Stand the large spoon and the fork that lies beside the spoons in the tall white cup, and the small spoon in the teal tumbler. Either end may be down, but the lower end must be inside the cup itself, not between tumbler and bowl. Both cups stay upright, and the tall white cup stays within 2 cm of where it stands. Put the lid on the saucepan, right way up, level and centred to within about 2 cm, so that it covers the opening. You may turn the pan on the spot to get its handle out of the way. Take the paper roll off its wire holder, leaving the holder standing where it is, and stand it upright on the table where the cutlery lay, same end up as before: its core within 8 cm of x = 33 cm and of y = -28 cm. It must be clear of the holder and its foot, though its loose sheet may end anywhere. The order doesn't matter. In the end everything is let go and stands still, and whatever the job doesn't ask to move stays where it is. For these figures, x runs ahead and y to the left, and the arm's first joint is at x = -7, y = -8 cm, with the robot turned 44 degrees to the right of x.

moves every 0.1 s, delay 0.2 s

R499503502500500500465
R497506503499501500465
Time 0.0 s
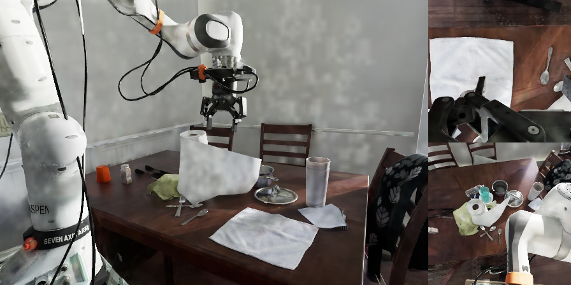C511 R503531440490599487416499554084e413437382

R491520512498502502467
R484534520496503503478
R476552532494505504487
R472565540493506505500
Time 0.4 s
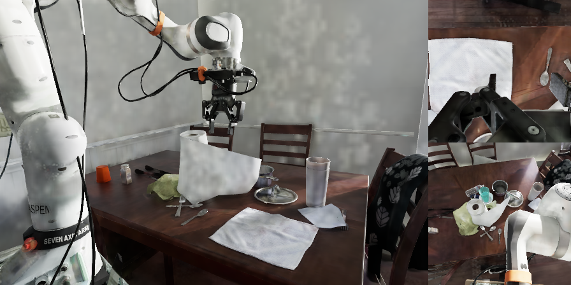C511 R501534441489598486416498554052e415438385

R469572544492507505500
R469575545491508506500
R470575544491509506500
R471574545491509506500
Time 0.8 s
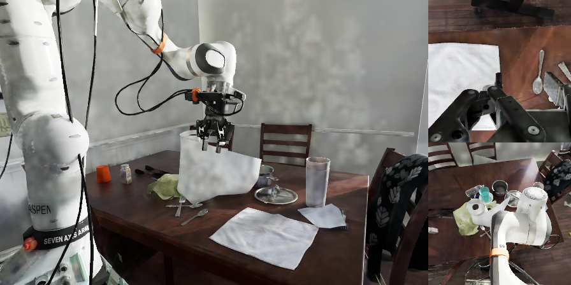C511 R493551451484596479418499558049e421439392

R475571545492509506500
R477569546492508505500
R486567543494507504500
R493567539495506503500
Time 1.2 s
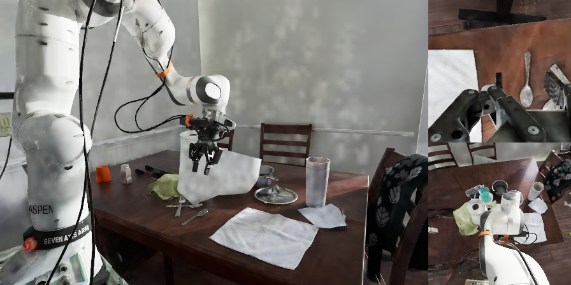C511 R481575464475592471423499564049e433446409

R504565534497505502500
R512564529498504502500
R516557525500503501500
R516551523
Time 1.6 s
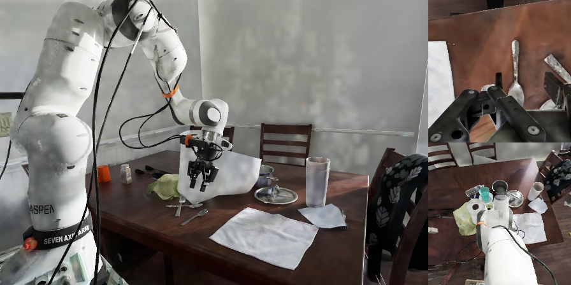C511 R480595473472590468425500566049e442456422

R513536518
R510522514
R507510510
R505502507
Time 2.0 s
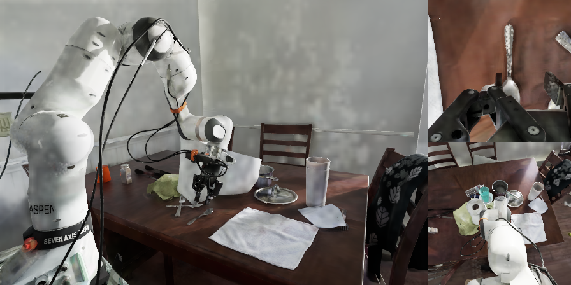C511 R483607477471590467425500566049e448464429

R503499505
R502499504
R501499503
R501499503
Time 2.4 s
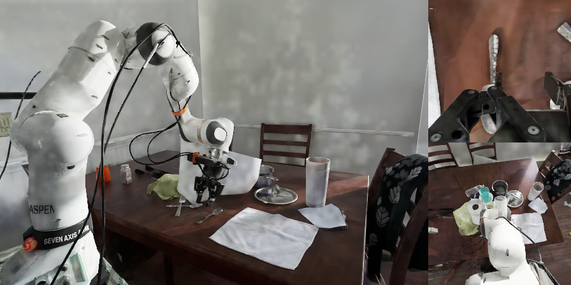C511 R484609478471590468425500566049e449467430

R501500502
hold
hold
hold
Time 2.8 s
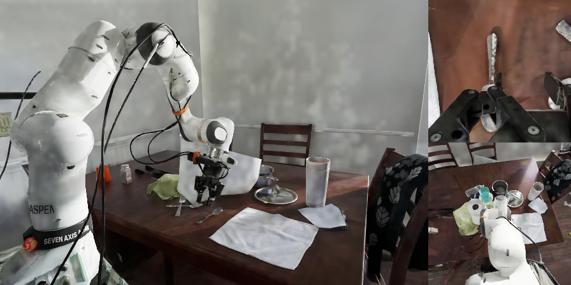C511 R484608479471590469426500567049e449467430

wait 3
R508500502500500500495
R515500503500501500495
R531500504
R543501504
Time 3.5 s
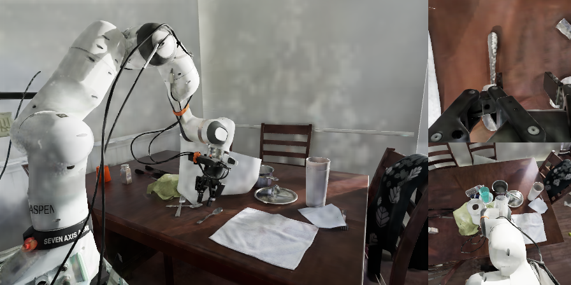C511 R485609479471591469427499568044e450468431

R540507501
R532513499
R518519497498498502500
R508520497497497502500
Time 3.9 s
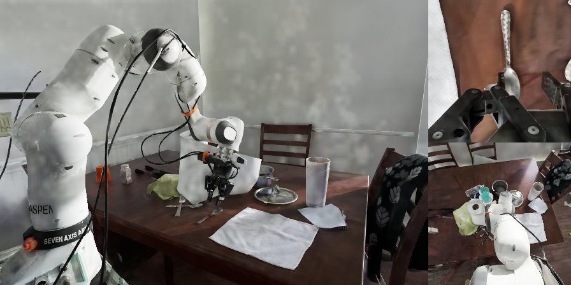C511 R496610481471591472429499571044e454472431

R503517497497497502500
R502513497498497501500
R502508497498497501500
R502506497499497500500
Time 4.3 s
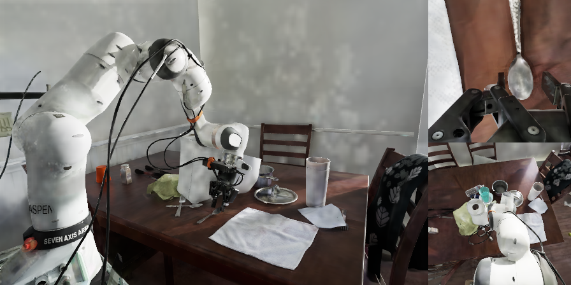C511 R498616481469591471430499571044e457477433

R502504498499497500500
R502503498499497500500
R502502498499497500500
R502502497499497500500
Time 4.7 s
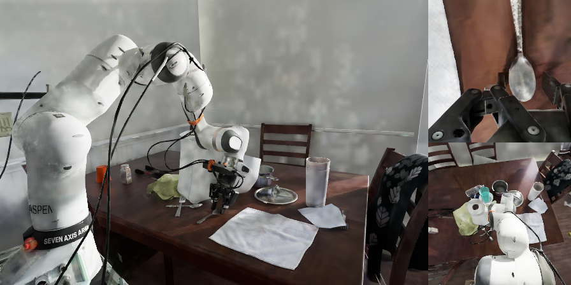C511 R498618481469590470430499571044e457478434

R502502497499497500500
R502502497499497500500
R502502497499497500500
R502502497499497500500
R502502497499497500500
R502502497
R502502498
R502502498
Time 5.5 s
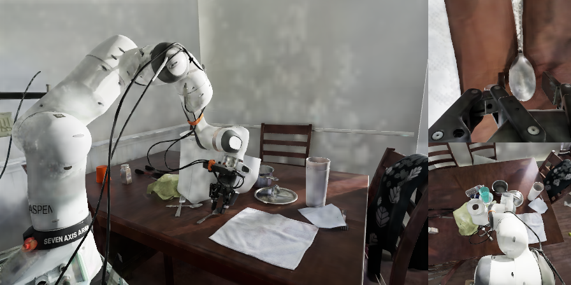C511 R498618481469590470428499570044e457479434

R501502498
R501502498
R501502498
R501502498500500500460
R501501498500500500460
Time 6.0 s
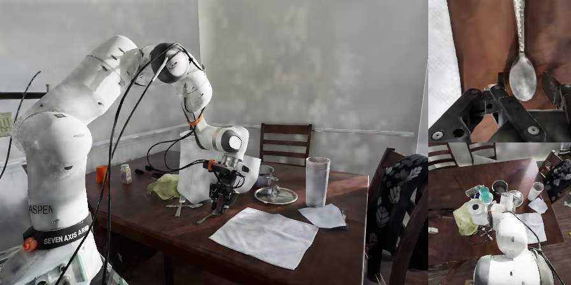C511 R498618480470590469427499569044e457479434

R500501499500500500460
R496501501501501500468
R495500502501501500470
R495499502501501500470
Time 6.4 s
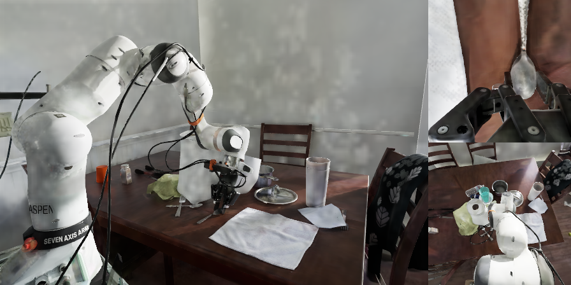C511 R499617480470590468427500568030e457479434

R495487502501501499470
R494474502501502499490
R492450503502505495490
R490426504504507492490
R490406505505510488490
R489395503505512486490
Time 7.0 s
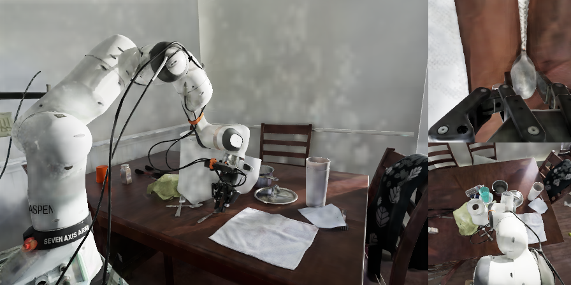C511 R501613481472591469428501569030e455474432

R501397502505514485490
R512404500505514485490
R526413500505514486490
R536421501505514486490
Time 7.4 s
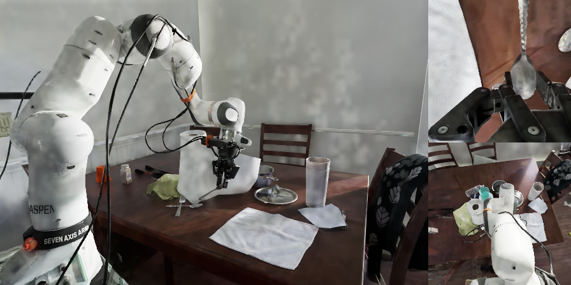C511 R505586486484596477436507577030e447461426

R544423505504515486490
R548423510504515486490
R550423513504515486490
R550423515505514487490
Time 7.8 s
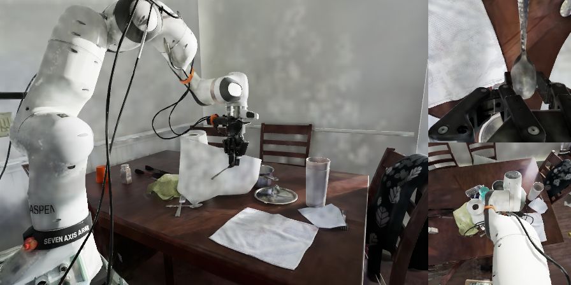C511 R521566487497599483447512584030e443455420

R550424515505514487490
R551425515505514487490
R548430518505515487490
R546436521505515487490
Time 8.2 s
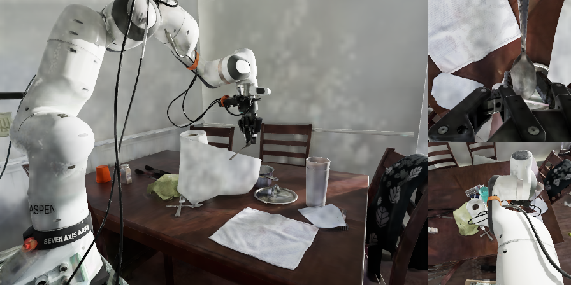C511 R538545491510599488459515590030e444455420

R524454532505515487490
R503470541504514487490
R474490555504514486490
R455502565505514485490
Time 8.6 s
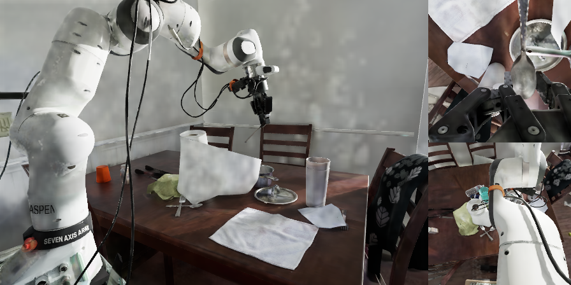C511 R550530497523597491473515595030e444457422

R445509569507514485490
R440512566508514485490
R441513561508514485490
R443512558508514486490
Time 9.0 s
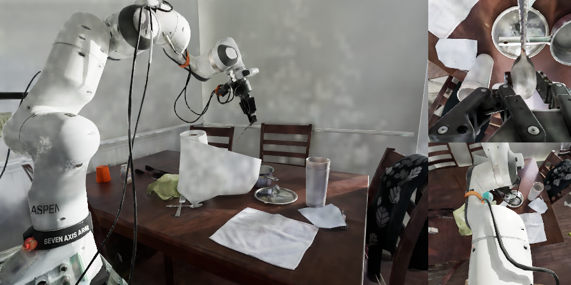C511 R536533519536593490487515598030e439460429

R445512558508514486490
R446512559508514486490
R451510562508514485490
R454508565508514485490
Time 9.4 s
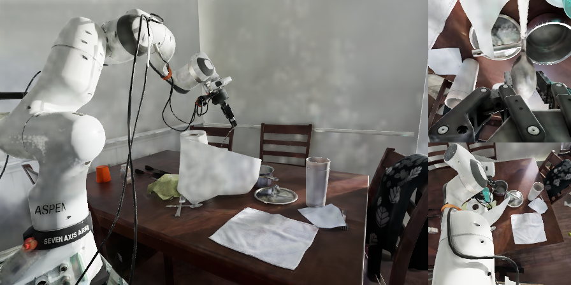C511 R521539535547588490498512599030e432463436

R468503558507513486490
R480499552506513488490
R494494537505510491490
R503491525504508494490
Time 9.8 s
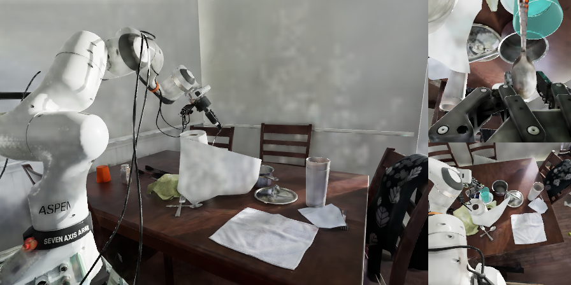C511 R505544555559580489511505599030e425474448

R506490513503506497490
R505488505503505499490
R502488501503504500490
R501489498503504501490
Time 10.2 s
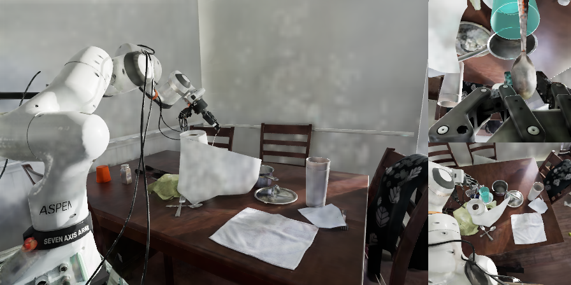C511 R506545562564576488515503599030e425483454

R500490497502504501490
R499491496502504502490
R499493497502503502490
R498497498
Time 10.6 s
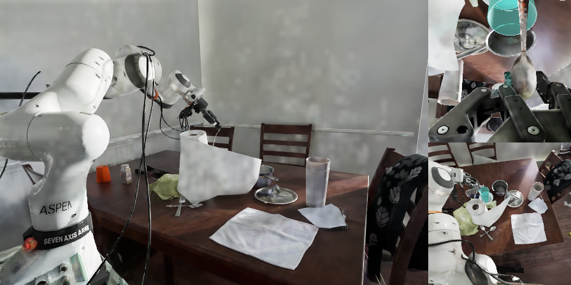C511 R506543562564576488516502599030e425485454

R497500499
R496502499
R496501499
R497500499
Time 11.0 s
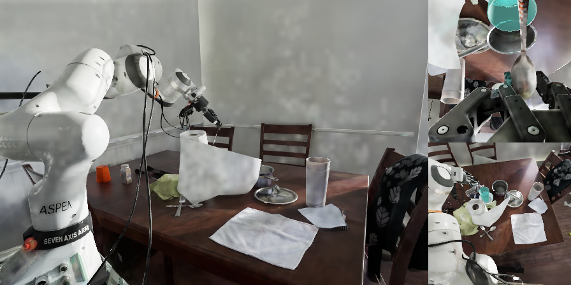C511 R507542562564576488518501598030e426485454

R498499499
R498499498
R499499498
hold
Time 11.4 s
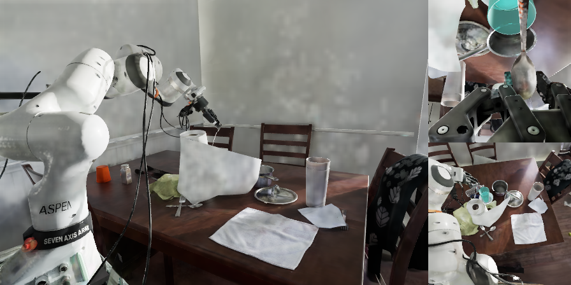C511 R506542562563577488518500598030e426485454

R500501498
R500501498
R500502498
hold
hold
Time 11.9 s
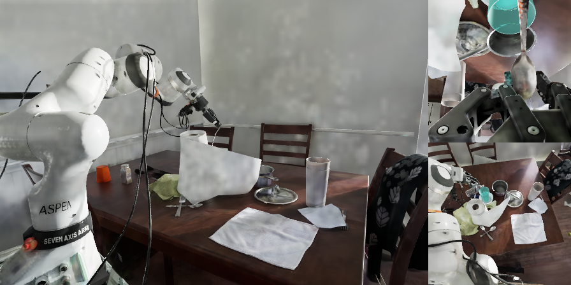C511 R506542561562577488518501598030e426484454

hold
hold
hold
hold
